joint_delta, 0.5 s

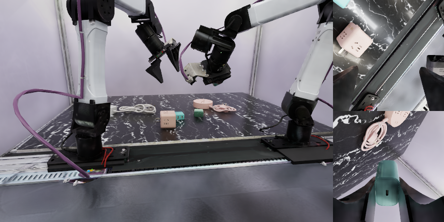R joints 67 78 59 -51 43 -47, 224 -123 180, 73 -4 -68, 66 30 69, 27. L joints -31 99 94 -71 35 2, 236 60 202, -11 -59 -80, -57 -62 54, 85. Camera -484 163 282, 95 -12 -30, -13 -99 0

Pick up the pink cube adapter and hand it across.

R272482543508275383473 L572422402488539763501
